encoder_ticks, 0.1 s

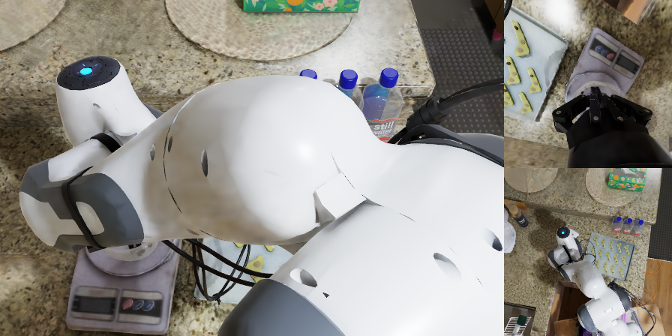R joints 16 17 2 -119 2 134 16, 546 176 47, -5 0 -100, -1 100 0, 6. Camera 90 180 812, 55 -24 -80, -37 -93 2
2227,2247,2066,696,2069,3571,2232,6

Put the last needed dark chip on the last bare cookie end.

2227,2240,2065,703,2069,3558,2231,0
